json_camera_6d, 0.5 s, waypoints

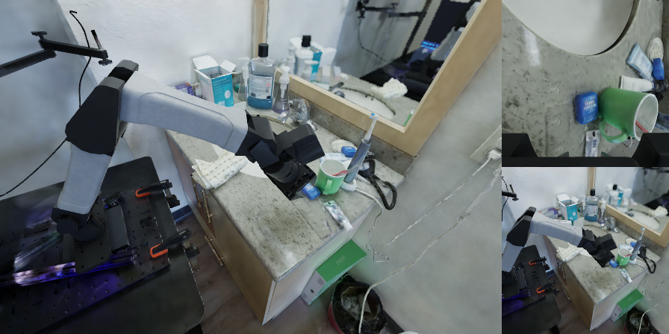R 147 61 569, 42 24 88, 70 -70 -14, 37. Camera 518, 1 -71 -70
{"arm": {"position": [0.147, 0.061, 0.569], "rotation": [-0.583, -0.668, 0.462, 0.697, -0.703, -0.137], "gripper": 0.037}}

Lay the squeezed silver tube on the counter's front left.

{"arm": {"position": [0.209, 0.122, 0.527], "rotation": [-0.454, -0.715, 0.532, 0.718, -0.647, -0.256], "gripper": 0.037}}
